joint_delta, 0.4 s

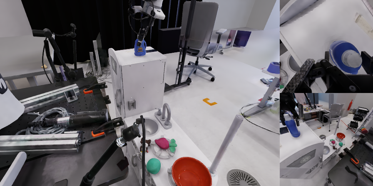R joints 17 50 12 -72 8 112 53, 612 366 455, -27 20 -94, 52 86 3, 62. Camera 301 -487 701, 29 78 -55, 94 -34 0

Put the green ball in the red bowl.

R498476499516497456498509
